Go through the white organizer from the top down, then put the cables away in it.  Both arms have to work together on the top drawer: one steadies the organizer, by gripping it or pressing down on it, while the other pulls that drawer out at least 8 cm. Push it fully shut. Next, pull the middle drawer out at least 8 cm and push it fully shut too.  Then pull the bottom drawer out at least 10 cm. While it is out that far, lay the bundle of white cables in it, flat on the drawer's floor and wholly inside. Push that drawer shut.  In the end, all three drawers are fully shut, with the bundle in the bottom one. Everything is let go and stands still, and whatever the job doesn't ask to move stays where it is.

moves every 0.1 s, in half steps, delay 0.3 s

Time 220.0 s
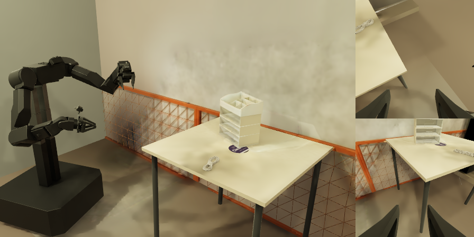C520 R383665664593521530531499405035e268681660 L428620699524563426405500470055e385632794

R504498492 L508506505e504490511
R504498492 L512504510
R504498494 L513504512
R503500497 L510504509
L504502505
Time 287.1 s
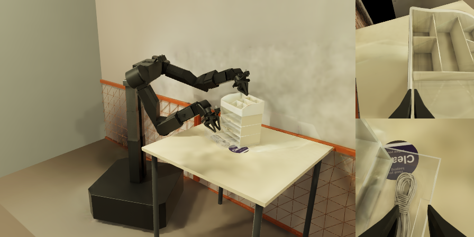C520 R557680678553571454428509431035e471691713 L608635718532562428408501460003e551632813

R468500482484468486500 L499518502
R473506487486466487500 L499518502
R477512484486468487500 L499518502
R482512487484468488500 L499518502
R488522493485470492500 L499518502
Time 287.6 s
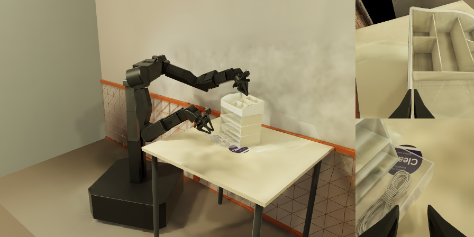C520 R550681675575559468455510411035e450695701 L608635718532562428408501460003e551632813

R492528494488474493500 L497518503
R495532495493480496500 L497518503
R496528495494484500500 L497518503
R499520498496486499500 L497518503
R500516500495488497500 L497518503
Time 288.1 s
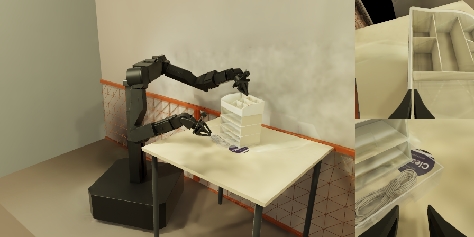C520 R549684674587547484480504402035e436692691 L608635718532562428408501460003e551632813

R499520502495488497500 L497518503
R499522504496486499500 L497518503
R498520501496488499500 L497518503
R498512501496494501500 L497518503
R497510503 L497518503
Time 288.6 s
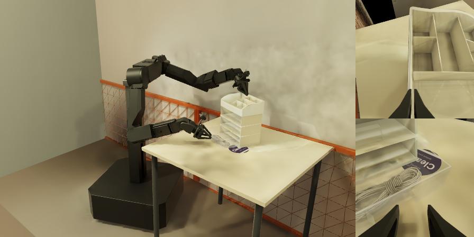C520 R550688674590543492491501400035e433690687 L608635718532562428408501460003e551632813

R498504507 L497518503
R498504507 L497518503
R498504507 L497518503
R498504507 L497518503
R497502503 L497518503
L497518503
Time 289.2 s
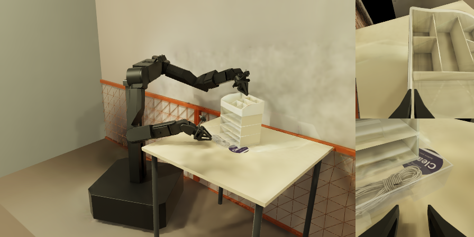C520 R550689674590543493492501400035e432689686 L608635718532562428408501460003e551632813

L497518503
L499518502
L497518503
R512498505500488500500 L499518502
R526498509499478498500 L499520502
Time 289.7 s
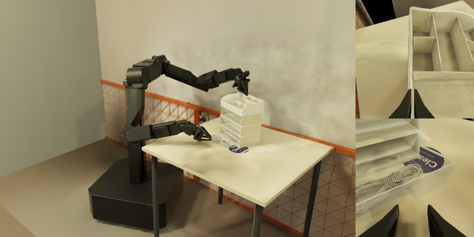C520 R549690674590544494493500400035e432688684 L608635718532562428408501460003e551632813

R536500502498474501500 L499518502
R544494500500472500500 L499518502
R553496510500472500500 L499518502
R560498520500474500500 L499520502
R566498535502474499500 L497518503
R566498541502474499500 L499518502
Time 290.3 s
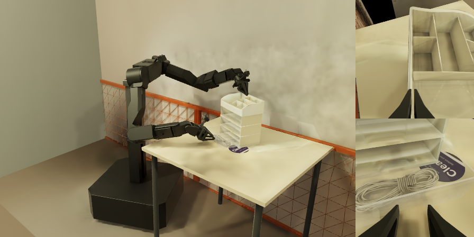C520 R556690679588544516518499402035e438684677 L608635718532562428408501460003e551632813

R550498529502484499500 L497518503
R548498528502488499500 L499520502
R547500534504488499500 L499518502
R550496536504490499500 L497520503
R534494526502494499500 L499518502
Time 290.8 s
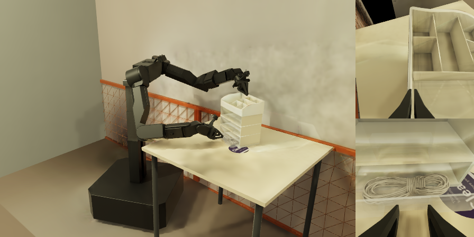C520 R567690685584544531536498407035e451679673 L608635718532562428408501460003e551632813

R528496519 L497518503
R530496518 L499518502
R531494520501496498500 L499518502
R526494520 L499518502
R523494514 L497518503
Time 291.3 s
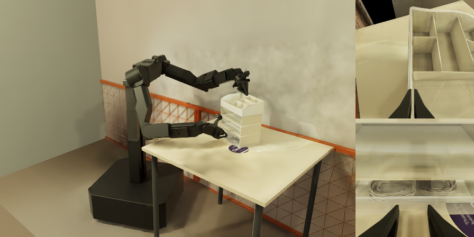C520 R574690690582545535540499408035e458678674 L608635718532562428408501460003e551632813

R523494514 L499518502
R525494516 L497518503
R523494516 L499520502
R518494513 L499518502
R515494510 L499518502
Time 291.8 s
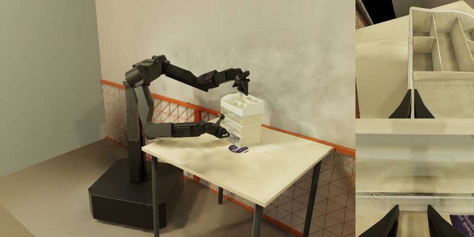C520 R578690692582544537541499409035e462677675 L608635718532562428408501460003e551632813

R513492509 L499518502
R513492509 L499518502
R511492509 L499518502
R511492509 L499518502
R511492509 L497518503
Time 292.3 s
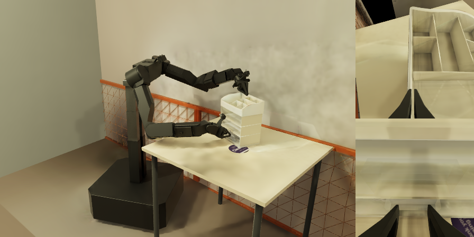C520 R578690693582544537541499409035e462678675 L609635718532562429408501460003e551632813

R511492509 L497518503
R511492509 L499518502
R511492509 L499518502
R497490503 L501510502
R482488497 L502498501
R470488490 L502498501
R462490482 L502496501
R457486475501500496500 L502488501501498502514
R460476476502500491500 L502482501501500502511
R460464478504502486500 L500462506500500500525
R457458479507500481500 L494434508497500497517
R459460481507500481500 L488414524494502493521
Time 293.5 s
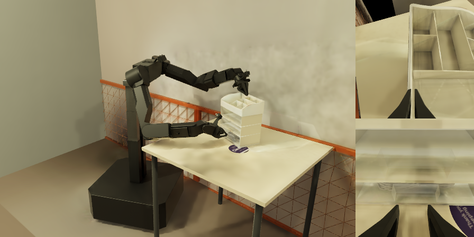C520 R570688689583541538542500409035e455678673 L609637719530566431409500459016e551631813

R465466479506502486500 L483400534491502492512
R471470485504500486500 L492404546491500490507
R481480491502500491500 L499426532491500492500
R485484490500500494500 L497434526491500492500
R485480492502500493500 L494434523492500494500e509474531
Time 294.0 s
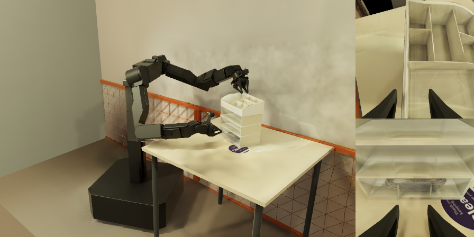C520 R563681686587529540542500409035e447679672 L605631723528568433408499460039e552631815

R482482489502502493500 L495434526491500492500e511470537
R485484490502502493500 L503442530497498488500
R488486493 L495448518496500493500
R490486495 L491450511496502493500
R490486493501500496500 L496450514494502493500
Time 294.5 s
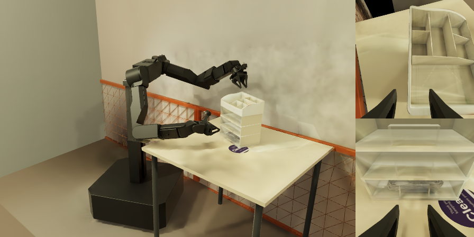C520 R560678685588524540541500409035e443679672 L604625729529567432409498459039e553629820

R488486493500500494500 L497448518494500493500e508468529
R488490493 L499448519494500493500e508464533
R490490495 L501452518499500488500
R494492495 L498458509495500491500
R494492495 L497464503496502493500
